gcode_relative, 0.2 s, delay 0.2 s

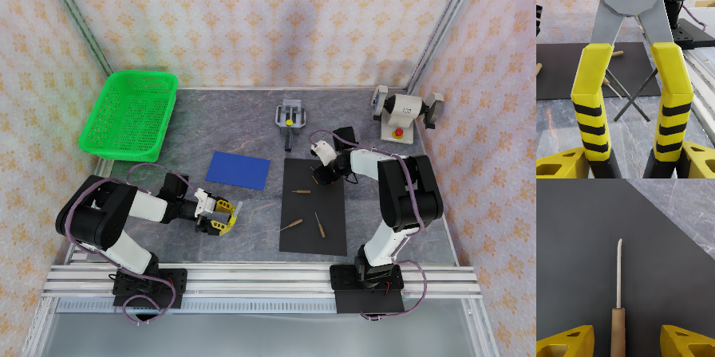R 337 -219 27, 34 25 -91, 60 -80 0, 34. L 159 82 81, -17 -96 -20, -98 17 2, 45. Camera -187 -30 928, 49 0 -87, -2 -100 -1

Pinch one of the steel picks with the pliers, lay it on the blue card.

T1 G91 G1 X0.1 Y0.4 Z0.0 A0.0 B0.0 C0.0 S33.5
T2 G91 G1 X-0.9 Y-0.3 Z0.6 A-0.2 B0.2 C-0.3 S0.0
